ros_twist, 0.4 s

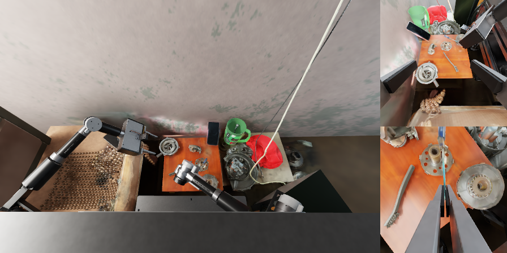R 400 -30 76, 33 -26 -91, -58 -81 2, 1. L 496 188 266, 1 -71 -70, -100 -1 0, 82. Base. Camera 146 0 1011, 52 1 -85, 0 -100 -1

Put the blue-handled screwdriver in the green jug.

right_twist: {linear: {x: 0.028, y: -0.019, z: 0.007}, angular: {x: -0.11, y: 0.07, z: 0.31}}
right_gripper: {position: 0.000}
left_twist: {linear: {x: 0.000, y: 0.000, z: 0.000}, angular: {x: 0.00, y: 0.00, z: 0.00}}
left_gripper: {position: 0.082}
cmd_vel: {linear: {x: 0.000, y: 0.000}, angular: {z: 0.000}}
